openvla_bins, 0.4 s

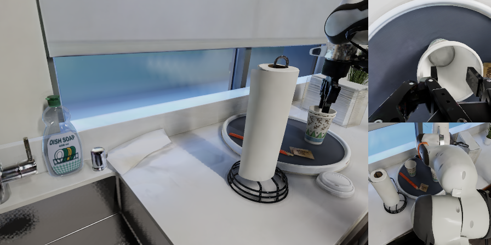R 492 -52 819, -4 92 39, -31 36 -88, 41. Camera 416, 5 -91 -41

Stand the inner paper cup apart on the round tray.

128 133 130 127 128 128 159
